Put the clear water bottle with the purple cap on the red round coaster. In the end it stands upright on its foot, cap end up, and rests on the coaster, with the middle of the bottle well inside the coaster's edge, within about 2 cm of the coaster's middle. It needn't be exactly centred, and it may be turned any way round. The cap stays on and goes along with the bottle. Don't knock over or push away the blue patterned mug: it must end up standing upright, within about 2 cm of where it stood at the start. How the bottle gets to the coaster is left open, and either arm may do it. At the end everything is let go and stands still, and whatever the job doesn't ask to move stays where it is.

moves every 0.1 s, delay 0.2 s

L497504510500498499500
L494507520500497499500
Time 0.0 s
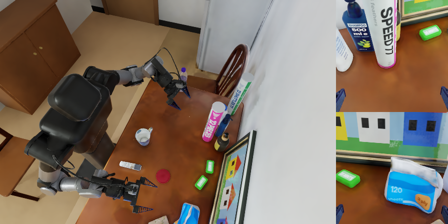C559 R486770288596524484483501401104e354764308 L527744414567559454444500417103e444746471

L488512535499494498500
L484514545498492497500
L478518551499491497500
L476517552499491497500
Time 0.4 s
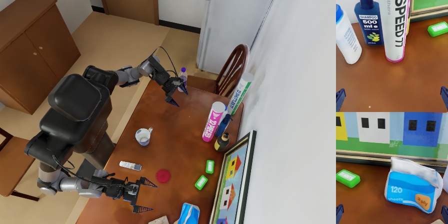C559 R486770288596524484483501401104e354764308 L524747424570557458448500414103e434749472

L474518553499491497500
L475518554499490497500
L476519554498489497500
L477519555498489497500
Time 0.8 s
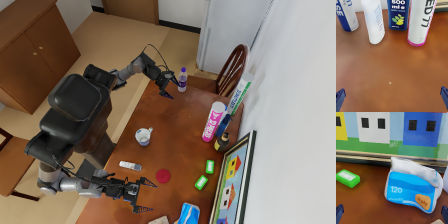C559 R486770288596524484483501401104e354764308 L514755444578553466459501409103e411755470

L482519557498490497500
L486519558499490497500
L493520559498489497500
L499520558498490497500
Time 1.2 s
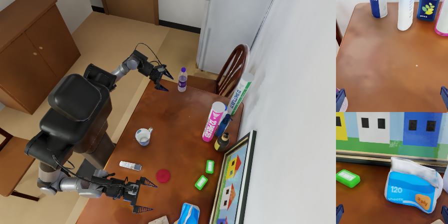C559 R486770288596524484483501401104e354764308 L506762466584548475471501404103e396757464

L505517550498492497500e501496507
L509513541498493498500e505495510
L508511529499495499500
L508508521499497499500
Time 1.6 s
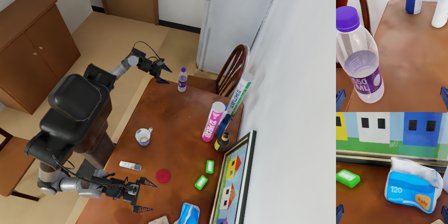C559 R486770288596524484483501401104e354764308 L507769488589543486484500401103e394757463

L505503511
L502500504
hold
hold
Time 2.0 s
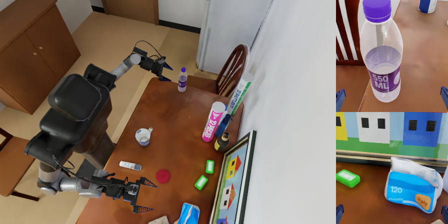C559 R486770288596524484483501401104e354764308 L509772495590543488487499401103e397756465

L509505504
L518510507
L529519504
L535524502
L535524497
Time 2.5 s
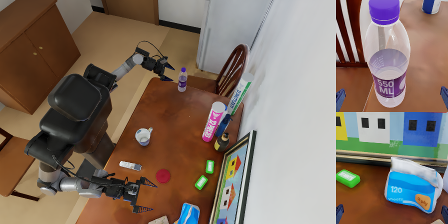C559 R486770288596524484483501401104e354764308 L514775497590542489488500401103e401757466

L532522496
L526518495
L521515496
L515511497500500500492e509497504
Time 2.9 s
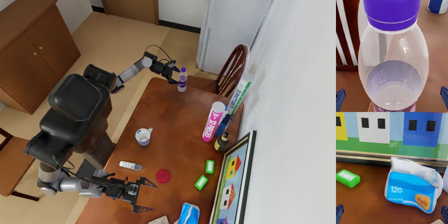C559 R486770288596524484483501401104e354764308 L528783497590542489488500401103e412758467

L510508497500500500492e504496505
L503506499500500501460
L500503499500500501460
L500500499500500500462
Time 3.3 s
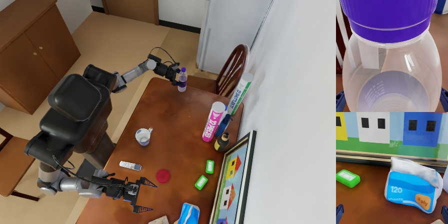C559 R486770288596524484483501401104e354764308 L533787496590542489488500401090e416757467

L500500499500501500481
L500500499500501500485
L500500500500500500485
L500500500500500500485
